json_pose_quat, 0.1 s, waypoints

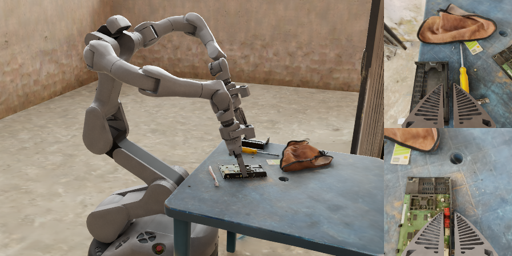R 624 -75 30, 28 13 -95, 43 -90 0, 21. L 549 269 110, 44 -2 -90, -6 -100 -1, 20. Camera 956 -1671 824, -32 88 -34, 94 34 0
{"right": {"position": [0.624, -0.075, 0.030], "rotation": [0.035, -0.963, -0.220, -0.152], "gripper": 0.021}, "left": {"position": [0.549, 0.269, 0.110], "rotation": [0.005, 0.974, -0.031, 0.224], "gripper": 0.020}}

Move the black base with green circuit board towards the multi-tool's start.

{"right": {"rotation": [0.035, -0.963, -0.221, -0.152], "gripper": 0.037}, "left": {"position": [0.549, 0.269, 0.109], "rotation": [0.007, 0.974, -0.037, 0.224], "gripper": 0.021}}
